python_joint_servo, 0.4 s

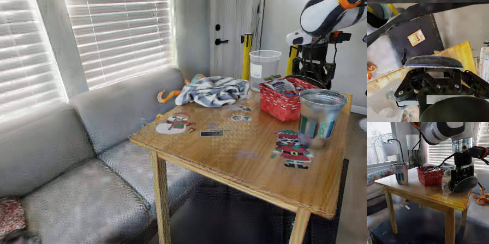R joints -15 5 -9 -123 -10 131 -102, 503 -258 21, -2 -17 -99, -100 10 0, 75. Camera 145 595 334, 71 -52 -47, -61 -79 -6
arm.servo_j([-0.270, 0.080, -0.151, -2.148, -0.170, 2.284, -1.774])
arm.gripper.move(0.075)

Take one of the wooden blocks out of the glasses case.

arm.servo_j([-0.263, -0.025, -0.130, -2.038, -0.166, 2.067, -1.780])
arm.gripper.move(0.034)
